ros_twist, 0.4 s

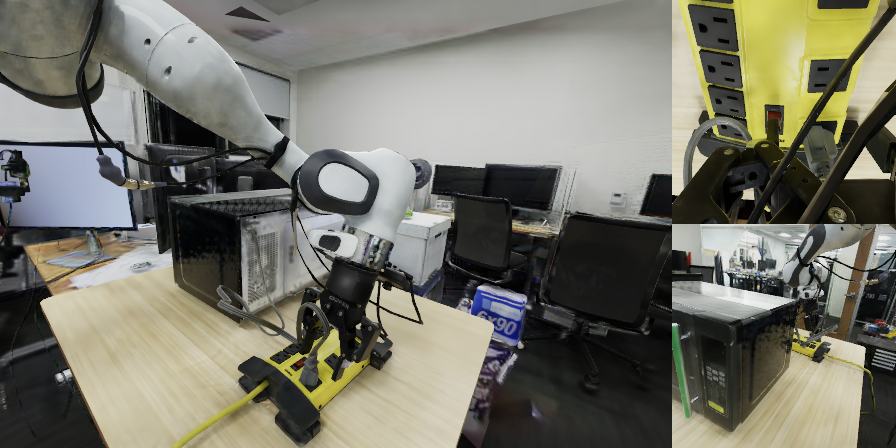R 515 -307 64, -35 11 -93, -5 -99 -10, 66. Camera 224 -530 380, 79 57 -24, 59 -80 5

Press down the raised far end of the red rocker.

twist: {linear: {x: 0.067, y: -0.005, z: 0.147}, angular: {x: 0.00, y: 0.00, z: 0.00}}
gripper: {position: 0.066}
